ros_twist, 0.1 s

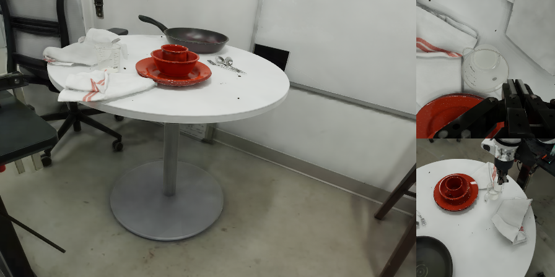R 539 89 174, 2 0 -100, 52 85 1, 5. Camera 10 -765 342, 69 49 -53, 63 -77 11

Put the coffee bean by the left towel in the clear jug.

twist: {linear: {x: -0.001, y: -0.034, z: -0.237}, angular: {x: 0.02, y: 0.08, z: -0.03}}
gripper: {position: 0.000}
